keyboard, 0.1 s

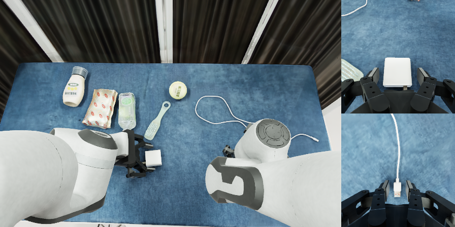R 200 821 164, 0 100 0, 81 -1 -58, 30. L -87 812 189, 65 76 6, 10 -1 -99, 67. Camera 843, -2 92 39, 100 2 0

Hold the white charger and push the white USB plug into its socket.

R> x3 L> f1 x4
